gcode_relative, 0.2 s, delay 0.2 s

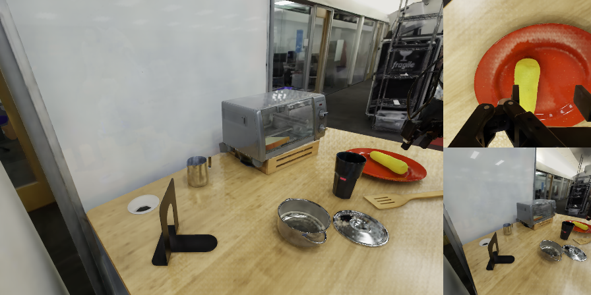R 405 -314 122, 21 -12 -97, 53 85 1, 64. Camera 306 563 419, 71 -57 -41, -63 -77 -3

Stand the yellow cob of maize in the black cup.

G91 G1 X-0.6 Y0.9 Z0.8 A0.0 B0.0 C0.0 S63.8
